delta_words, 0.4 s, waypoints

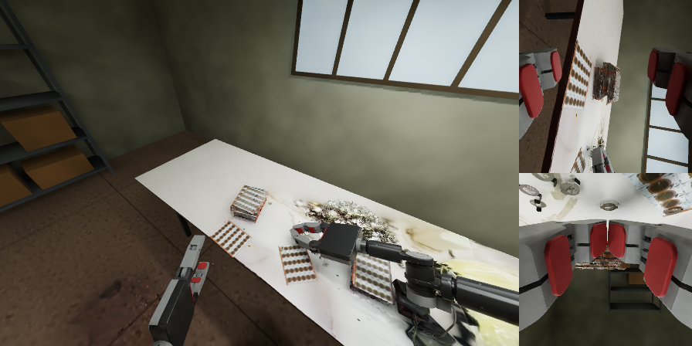R 146 679 463, -71 47 53, -61 -3 -79, 10. L -210 618 333, 3 25 97, 3 -97 25, 106. Base. Camera 713, 0 61 79, 100 0 0

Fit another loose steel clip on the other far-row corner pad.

R left 3 down 3 near 4 tipaway 4 ccw 1 tipleft 5 open 32 B500500501
